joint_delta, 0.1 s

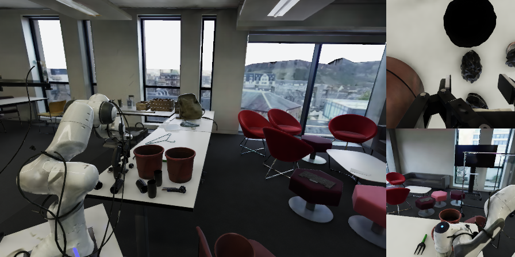R joints 55 42 6 -89 -10 128 34, 360 595 94, 4 -7 -100, -53 85 -8, 64. Camera 38 -740 735, 56 78 -28, 82 -57 3

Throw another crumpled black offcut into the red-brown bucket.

R511536493543491487509499
